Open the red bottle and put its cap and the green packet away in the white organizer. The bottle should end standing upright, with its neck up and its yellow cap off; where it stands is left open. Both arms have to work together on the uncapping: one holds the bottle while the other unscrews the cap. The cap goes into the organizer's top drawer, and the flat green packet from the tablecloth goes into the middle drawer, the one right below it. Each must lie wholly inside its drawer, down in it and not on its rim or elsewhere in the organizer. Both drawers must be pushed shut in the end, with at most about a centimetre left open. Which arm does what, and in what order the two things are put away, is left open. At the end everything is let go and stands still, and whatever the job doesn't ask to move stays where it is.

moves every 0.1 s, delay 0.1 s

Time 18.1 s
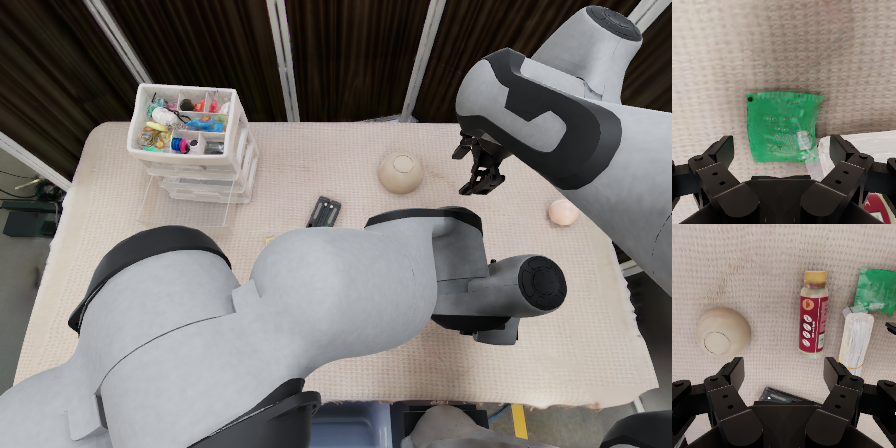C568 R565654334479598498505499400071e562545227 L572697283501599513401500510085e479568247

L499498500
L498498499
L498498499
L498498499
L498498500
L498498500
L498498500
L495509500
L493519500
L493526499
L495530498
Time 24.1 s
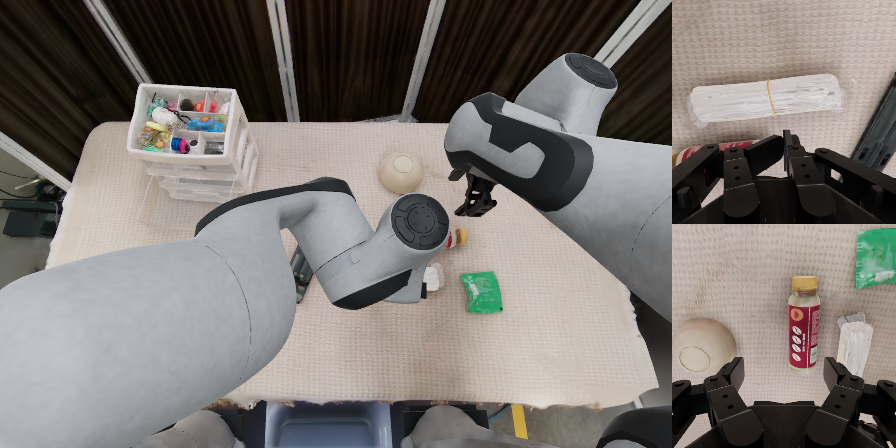C568 R565668327481598498504499400071e562545228 L527678297501599514400500507004e453548229

R491548480501497502500 L410484504
R491544482501497502500 L411486505
R491539485501497501500 L413487505
R493526492 L414488505
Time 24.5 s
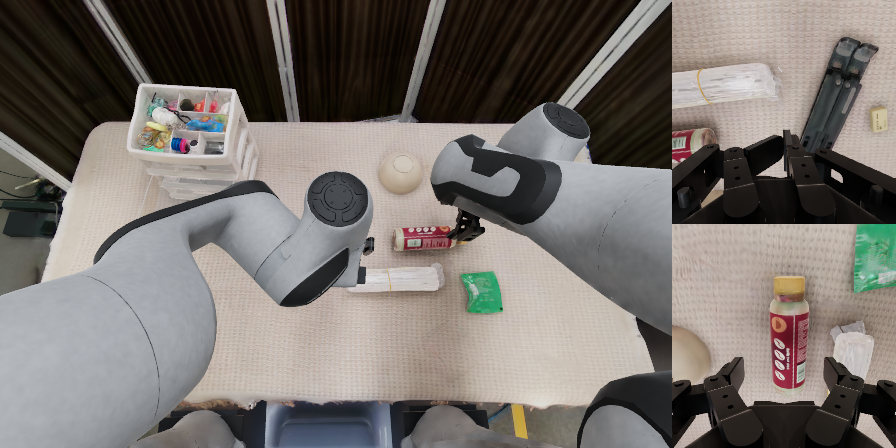C568 R564682320480598498505499400071e562546231 L503674303500599514400499507004e445545219

R493514497 L416489504
R494505502 L417491504
R494501504 L419492504
R494501504 L421493504
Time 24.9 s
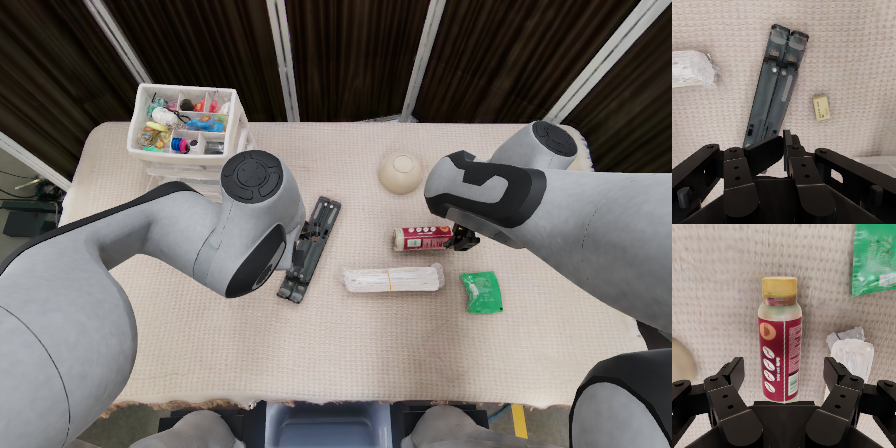C568 R564686318481598498506499400071e562546234 L478670309500599514400499507004e439543212

R494501503 L422494505
R495501503 L424495506
R497501502 L425497506
R499501502 L426498508
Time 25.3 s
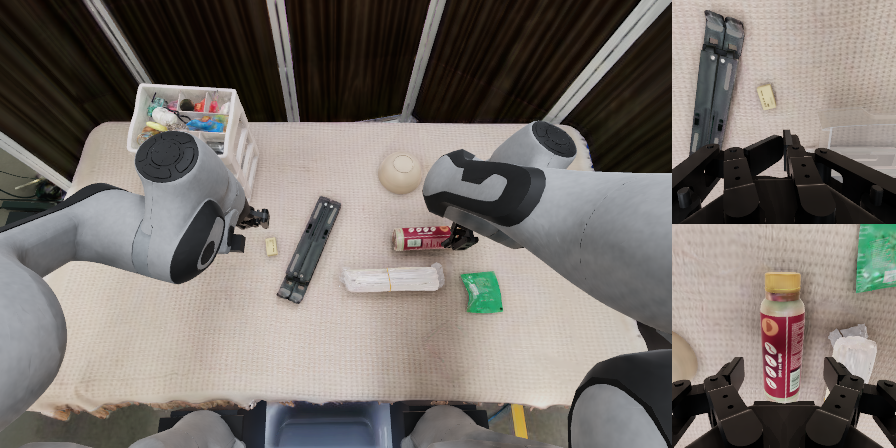C568 R562686319480598499507500400071e562546234 L452668315500599515400499507004e435543210

R500501502 L428499512
R500501502 L432501519
L436505525498502500496
L448508525498502499496
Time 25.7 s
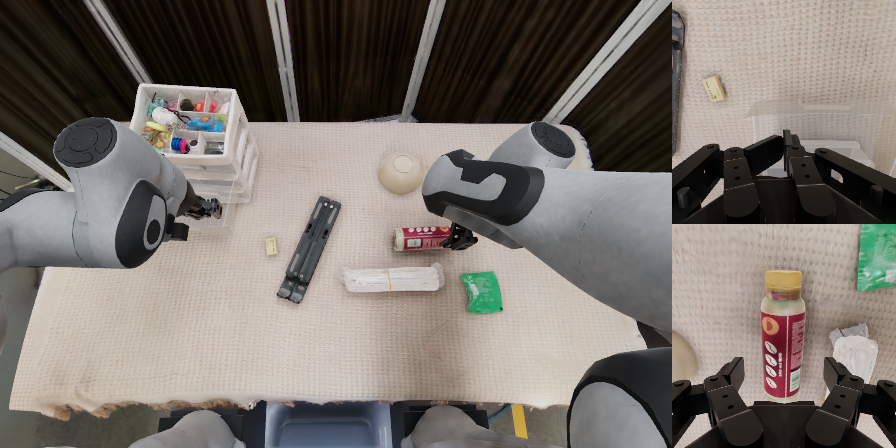C568 R562687319479598498507500400071e562547234 L429667321500599516400499506004e432543213

L460510523497503499496
L478510514497503498496
L491508507498503498496
L500505500498502498496
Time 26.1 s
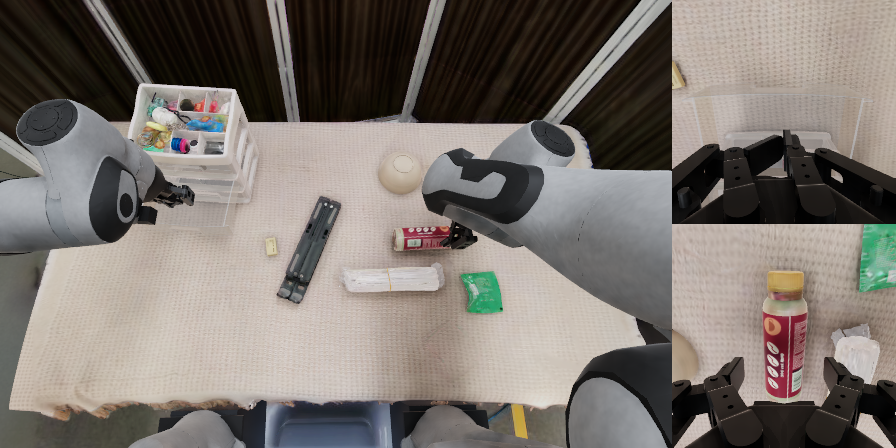C568 R562687319479598499507500400071e562547235 L418669327498599515400497507004e431544220

L502503497498502498496
L503501496499502497496
L503501495499502497496
L503501495499502498496
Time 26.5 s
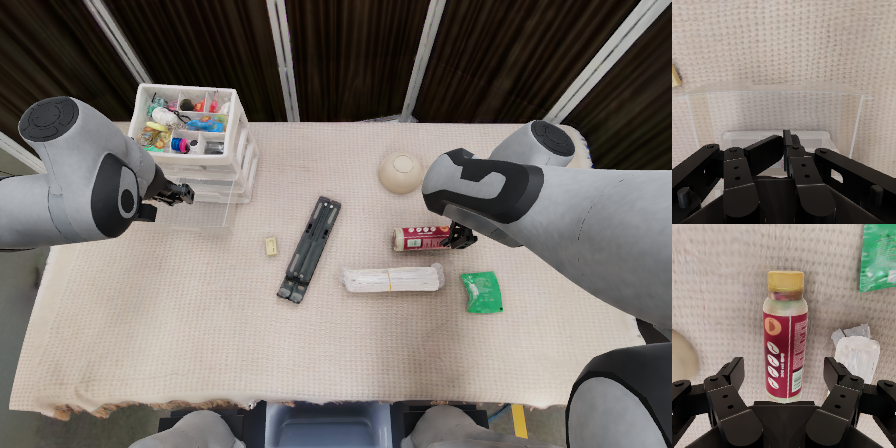C568 R562687319479598499507500400071e562547235 L419669328499599515400498507004e431544221

L502501495
L501501495
L501501495
L501501495
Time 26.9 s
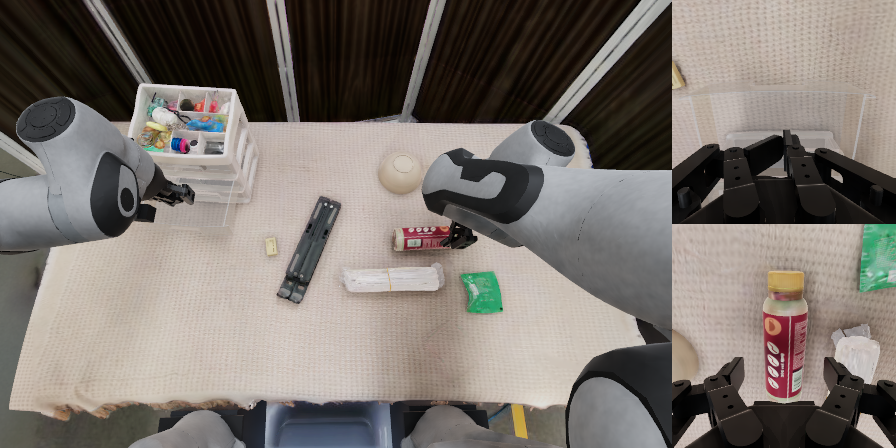C568 R562687319479598499507500400071e562547235 L419669328500599515400499508004e431544221

L500501496
L501500497
hold
hold
